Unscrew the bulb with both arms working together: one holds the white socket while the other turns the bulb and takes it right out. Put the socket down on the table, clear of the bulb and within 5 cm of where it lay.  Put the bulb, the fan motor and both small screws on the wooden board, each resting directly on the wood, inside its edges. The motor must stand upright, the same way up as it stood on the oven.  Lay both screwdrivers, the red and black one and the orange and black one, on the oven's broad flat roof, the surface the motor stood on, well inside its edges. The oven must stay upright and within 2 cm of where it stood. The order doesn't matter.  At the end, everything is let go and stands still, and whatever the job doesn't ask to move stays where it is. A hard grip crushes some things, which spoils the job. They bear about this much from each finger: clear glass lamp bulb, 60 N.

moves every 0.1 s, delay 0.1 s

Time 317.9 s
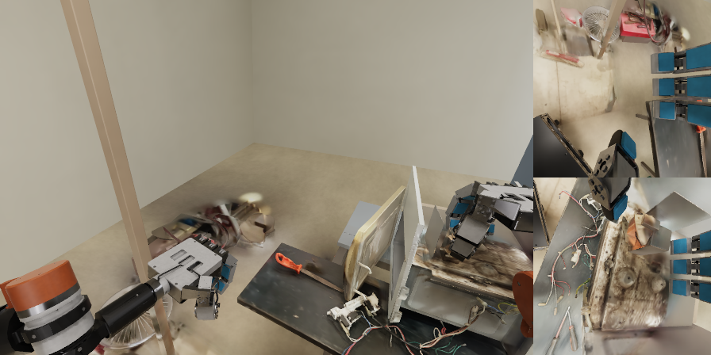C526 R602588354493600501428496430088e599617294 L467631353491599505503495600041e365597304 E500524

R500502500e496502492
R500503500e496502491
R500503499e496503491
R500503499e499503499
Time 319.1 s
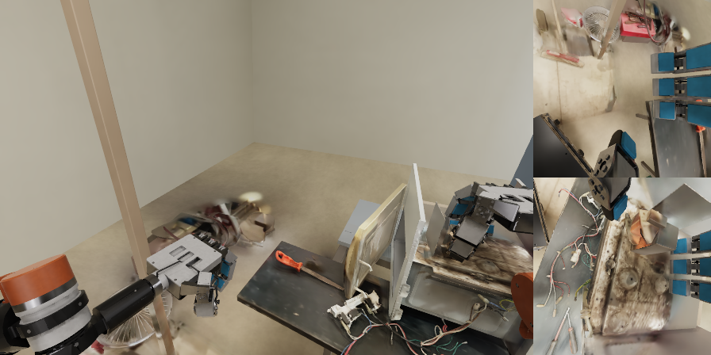C526 R604588354493600501429496430088e602617293 L470627353491599505503495600041e368595304 E500524

Re497500494
Re497500494
Re497500494
R502501503500501500491
R503501507500501500491
R502501505e520500503
R501501504500500500495e526500504
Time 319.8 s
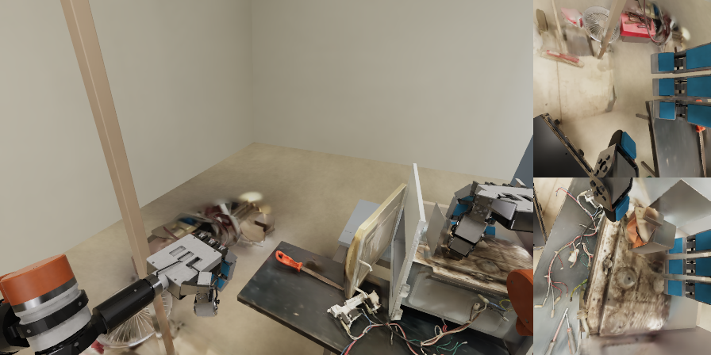C526 R605588356493600501428496430076e603617293 L470627353491599505503495600041e368595304 E500524

R503501505500500499494
R501502503500500500493
R499502501e518499501
R499501500500500500491e523497503
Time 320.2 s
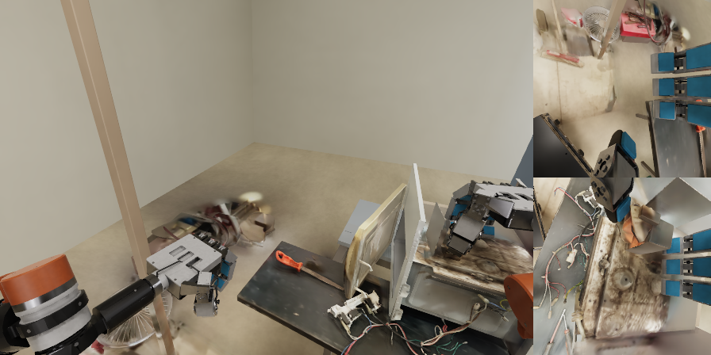C526 R605588357492600501428495430066e610617294 L470627353491599505503495600041e368595304 E500524

R502501500500500498494
R500501500500500499492
R500501500500500500493e506499501
Re506499501
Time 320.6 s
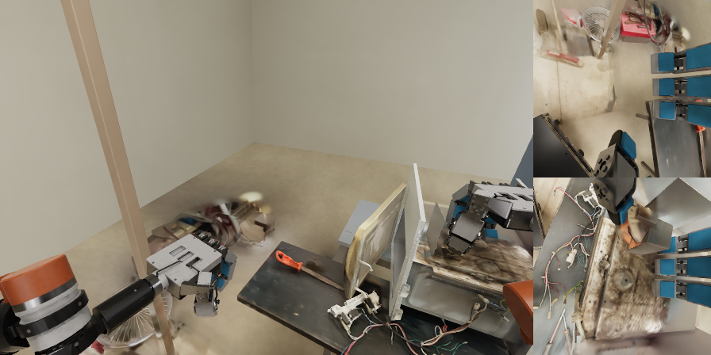C526 R605588357493600501428496430048e615616294 L470627353491599505503495600041e368595304 E500524

hold
hold
hold
hold
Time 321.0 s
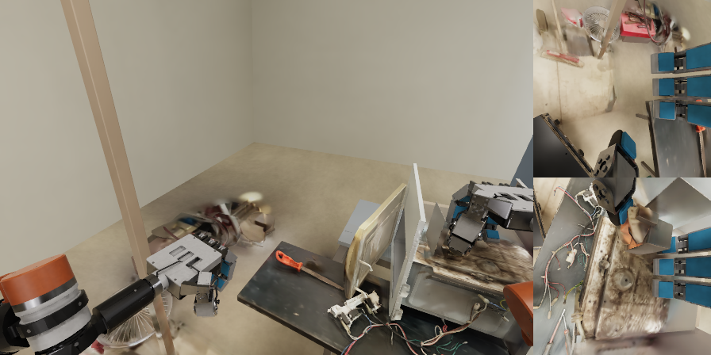C526 R605589357493600501428496430048e616616294 L470627353491599505503495600041e368595304 E500524

hold
R500500500500500500487
R500500500500500500487
hold
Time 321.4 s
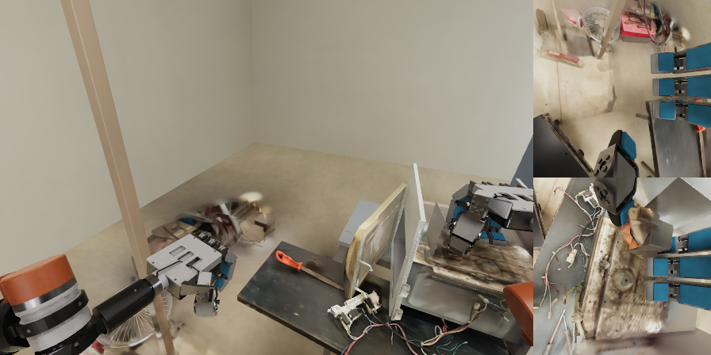C526 R605589357493600501428496430035e616616294 L470627353491599505503495600041e368595304 E500524

hold
hold
hold
hold
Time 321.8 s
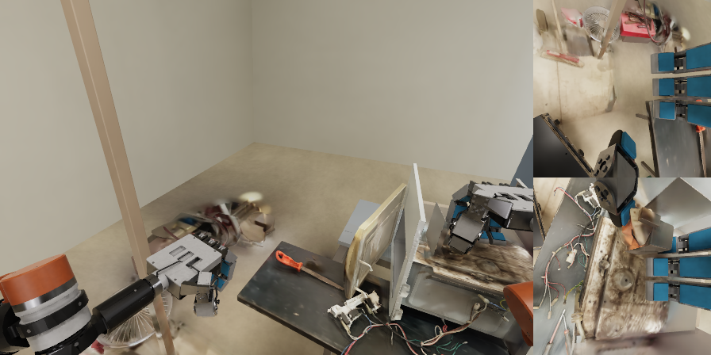C526 R605589357493600501428496430034e616616295 L470627353491599505503495600041e368595304 E500524

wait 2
R500497500
R500493500
R500489500e512486510
R500487500e514483511
R502486501
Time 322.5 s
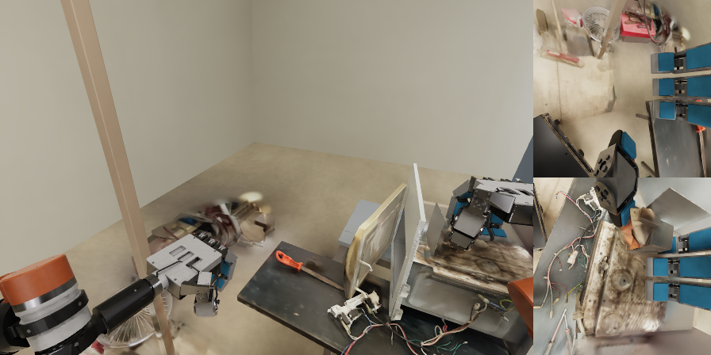C526 R605585357493600501428496430034e618612297 L470627353491599505503495600041e368595304 E500524

R500492501
R500498500
hold
hold
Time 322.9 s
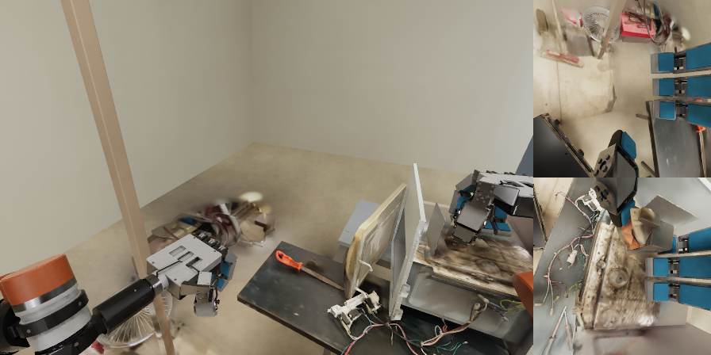C526 R605582357493600501428496430034e620609300 L470627353491599505503495600041e368595304 E500524

hold
R502495502
R505490505
R506488506502500500500
R506489505
R506489505
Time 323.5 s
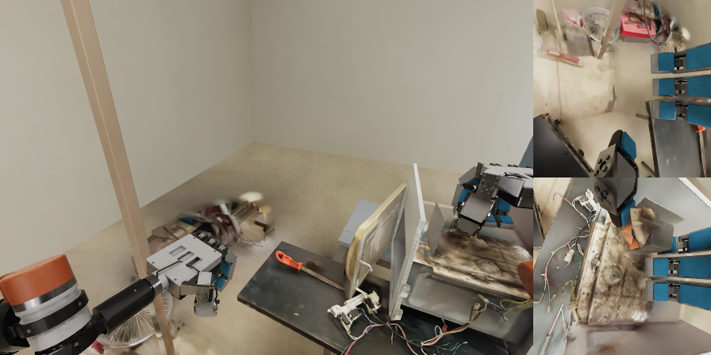C526 R607578359493600503428497430034e621606301 L470627353491599505503495600041e368595304 E500524

R506488506501500500500e511490504
R506488505502500500500e512491503
R506491504
R505491505501501500500
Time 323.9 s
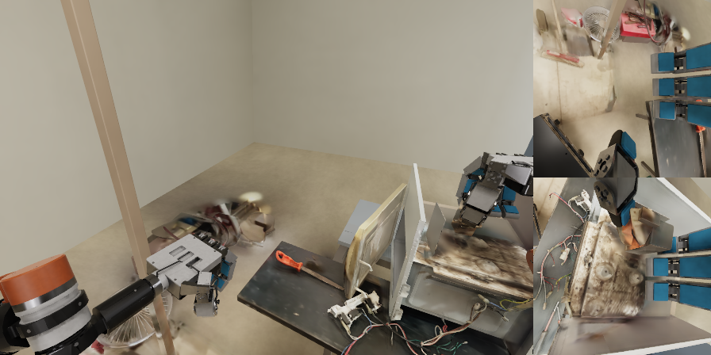C526 R609574361494600504429498430034e623602303 L470627353491599505503495600041e368595304 E500524

R506490505501501499500
R507489505502500499500
R505489505e510492499
R504489505e521487498
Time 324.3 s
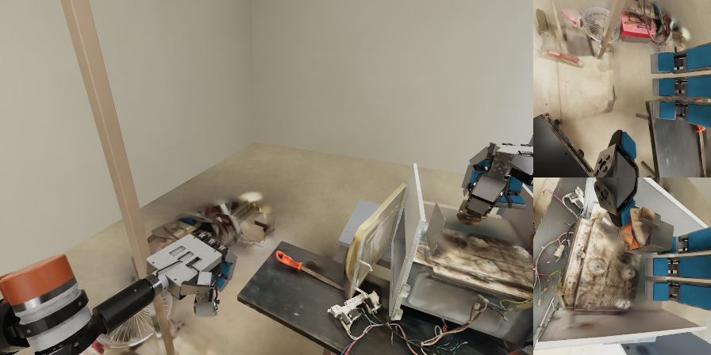C526 R611570363494600506428500430034e621600304 L470627353491599505503495600041e368594304 E500524

R509487505501501499500
R506487506
R503491504e504494499 L500502501
R507491503501500500500e513492498 L500503500
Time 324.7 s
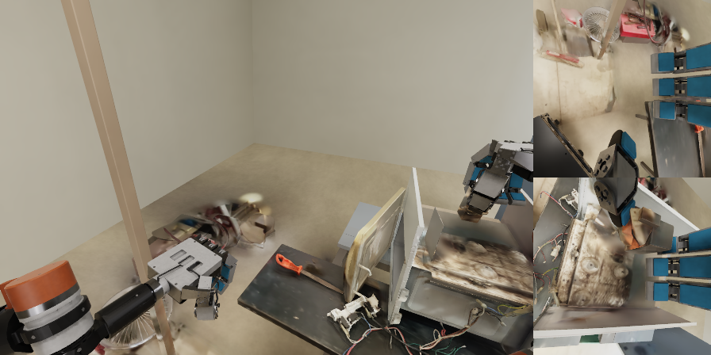C526 R611570368494600508427501432034e620602306 L467632358491599505504495600041e364598309 E500524

R509490504e518492497 L500503500
R511489504501500499500 L500502500
R510490504 L500502500
R510490503e516491497 L500503500
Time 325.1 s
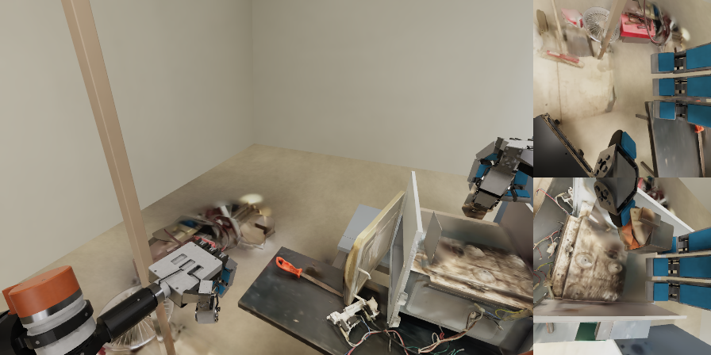C525 R615563370495599509428503431034e625596305 L467628357491599505504495600041e365594308 E500524

R510489503501500500500e519490496 L500503500
R510491503 L500502500
R509494502 L500503500
R512493501 L500503500
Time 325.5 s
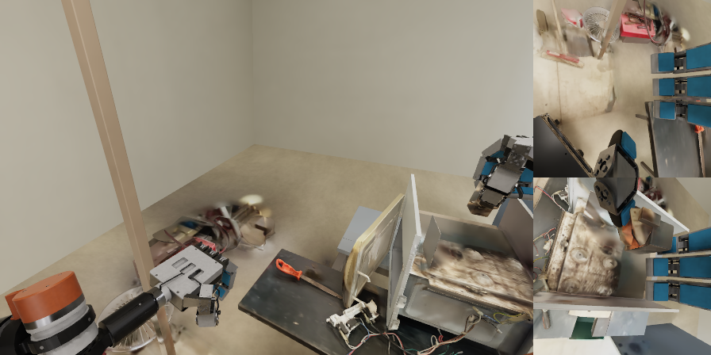C525 R620567370495599510428503431034e631601303 L468636356491599505504495600041e366601305 E500524

R513494501501500500500e517494495 L500503500
R514493501e520496495
R515495501
R513494501
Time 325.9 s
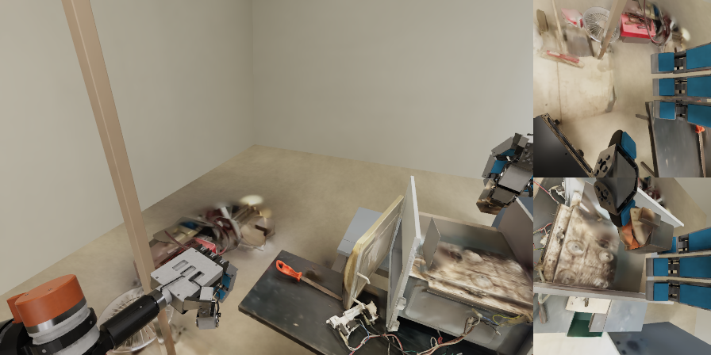C525 R625565369495599511428504431034e635599300 L467636355491599505504495600041e365600305 E500524

R511495501e517494494
R512497500e521494492
R515497499
R514498499
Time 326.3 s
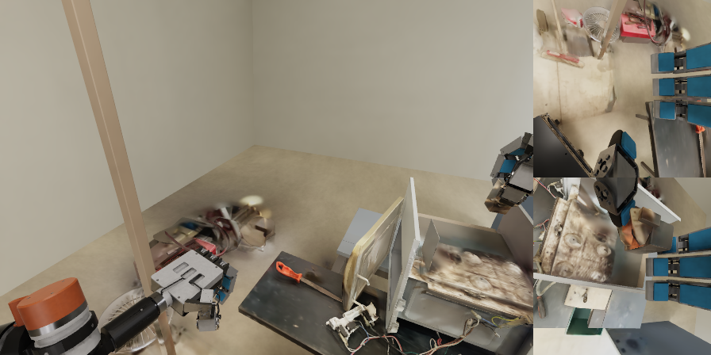C525 R630565369495599511428504431034e641599298 L467638355491599505504495600041e365601304 E500524

R514498499
R514497499e519498491
R514497499e521497490
R516498499500500499500
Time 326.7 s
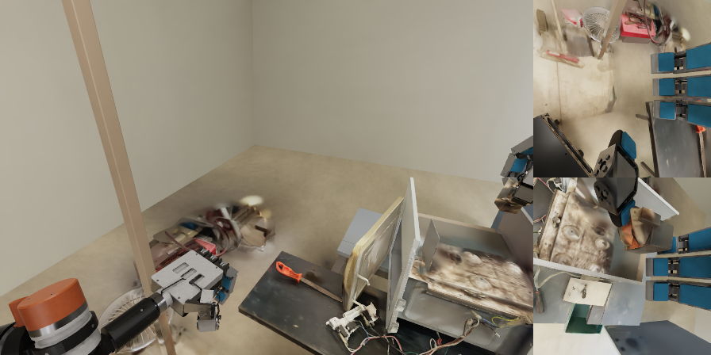C525 R636564369495599512428504431034e646598296 L467638355491599505504495600041e365602304 E500524

R512498499
R511498499
R513498499e517497490
R514498499e520497488
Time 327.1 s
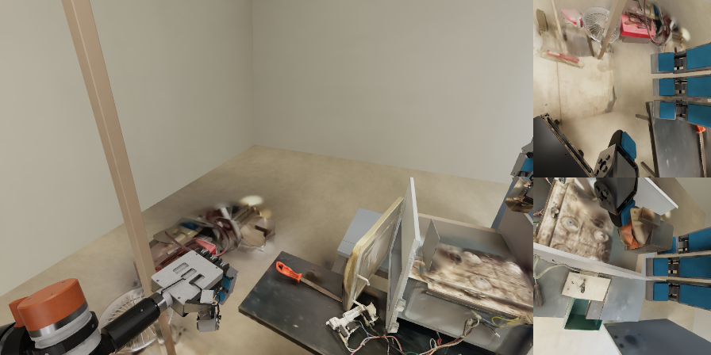C525 R641564368496599512428505431034e650598293 L467638355491599505504495600041e365602304 E500524

R516498499500500500500
R515498499
R514498499
R514498499e518494486
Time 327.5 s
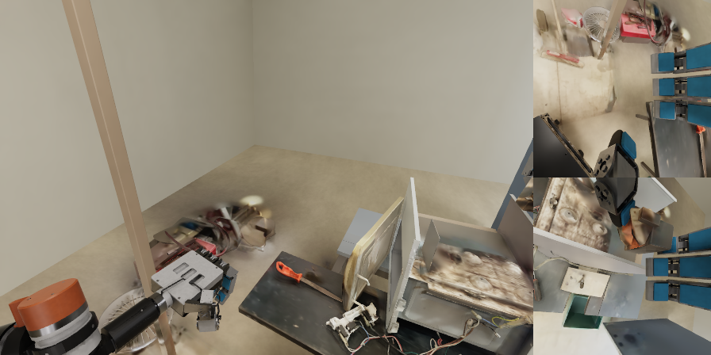C525 R647563368495599512428505430034e656597289 L467638355491599505504495600041e365602304 E500524

R512498499e519493486
R514499498
R513498499
R514498499499499500500
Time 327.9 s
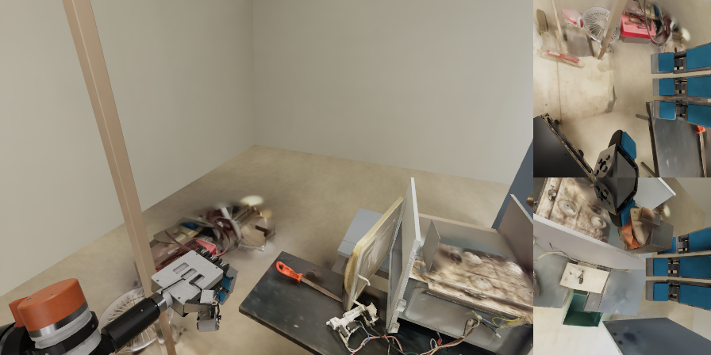C525 R653563367495599512428505431034e661595285 L467638355491599505504495600041e365602304 E500524

R514498499e513494488
R514497499e514495487
R515498498
R515498498
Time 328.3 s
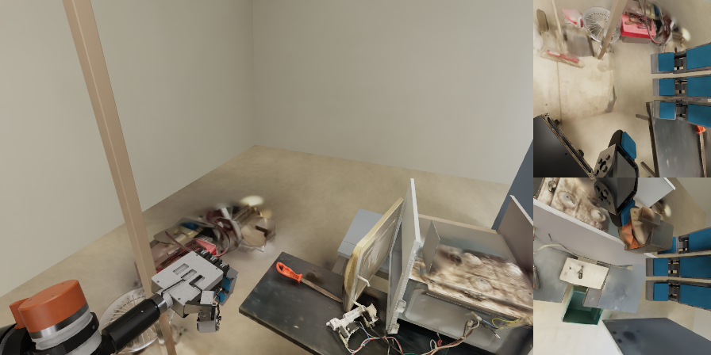C525 R659563366495599511429505430034e665595281 L467639355491599505504495600041e365602304 E500524

R511498499
R511499500e510498489
R513500499e512497487
R515501498
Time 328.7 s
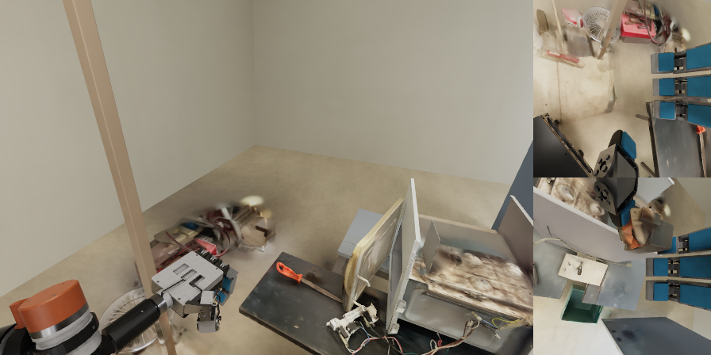C525 R664563366495599511429505430035e668594278 L467639355491599505504495600041e365602304 E500524

R515501499
R514501499
R514501499e514494482
R510501500e514493482
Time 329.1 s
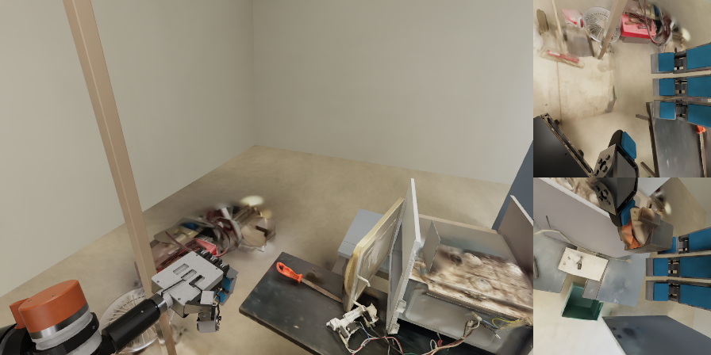C525 R669563366495599511429504429035e671593274 L467639355491599505504495600041e365602304 E500524

R512505499
R511506499
R512507499499499501500
R512507499e510495483
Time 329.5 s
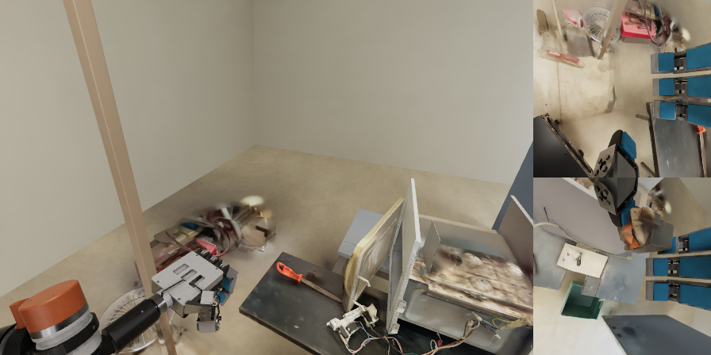C525 R674565365495599511429504429035e674592268 L467639355491599505504495600041e365602304 E500524

R512507499e511495481
R510506499
R506508500
R506511500
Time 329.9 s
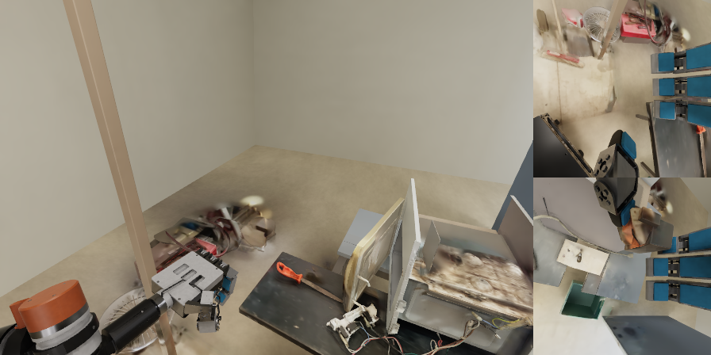C525 R678568365495599510430503429035e677592263 L467639355491599505504495600041e365602304 E500524

R507512500499500500500e506497486
R507512500e507495485
R509513500
R506511500499500500500
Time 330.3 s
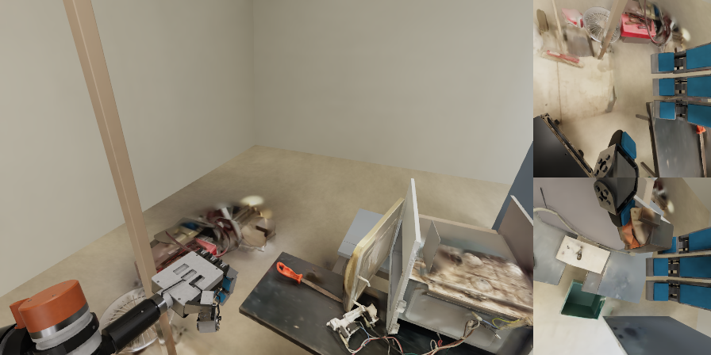C525 R681573365494599510430503429035e679592258 L467639355491599505504495600041e365602304 E500524

R504511500
R502512500499500500500
R502514500e504497489
R502514501e505496488
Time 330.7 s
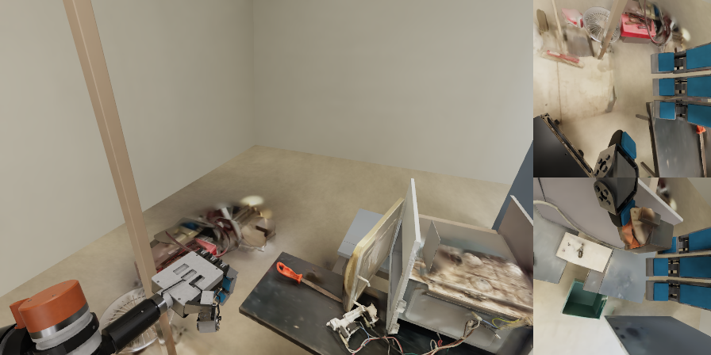C525 R682578365494599509430502429035e679594255 L467639355491599505504495600041e365602304 E500524

R504515500498500500500
R502514500
R502513501
R501509500
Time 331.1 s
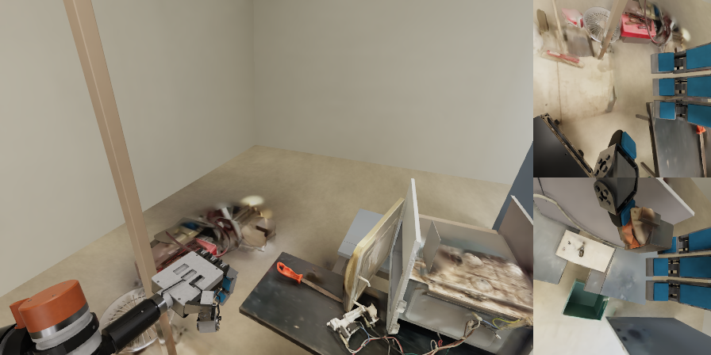C525 R683584366494600507430501429035e680594251 L467639355491599505504495600041e365602304 E500524

R501509500499501500500
R501511501
R500514501e502500494
R500514501499500500500e502499493
